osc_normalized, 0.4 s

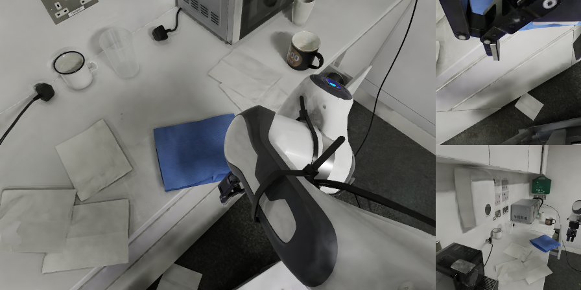R 320 -103 96, -3 41 -91, -20 -89 -40, 87. Camera 173 38 741, 40 -23 -89, -49 -87 0

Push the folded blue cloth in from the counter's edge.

[0.313, -0.347, -0.147, 0.467, -0.163, -0.226, -0.98]
